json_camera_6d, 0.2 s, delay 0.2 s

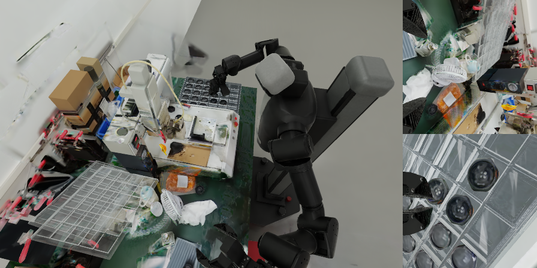R 83 -295 1502, -14 33 93, -90 34 -25, 13. L 11 375 754, -62 -10 78, 65 -63 43, 92. Camera 1201, 0 -56 -83
{"right": {"position": [0.083, -0.295, 1.502], "rotation": [0.406, 0.879, -0.252, -0.904, 0.344, -0.254], "gripper": 0.013}, "left": {"position": [0.011, 0.375, 0.754], "rotation": [-0.443, -0.771, -0.457, 0.647, -0.628, 0.432], "gripper": 0.092}}

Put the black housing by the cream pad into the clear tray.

{"right": {"position": [0.021, -0.272, 1.424], "rotation": [0.293, 0.857, -0.424, -0.953, 0.223, -0.207], "gripper": 0.063}, "left": {"position": [0.011, 0.375, 0.754], "rotation": [-0.443, -0.771, -0.457, 0.647, -0.628, 0.432], "gripper": 0.092}}
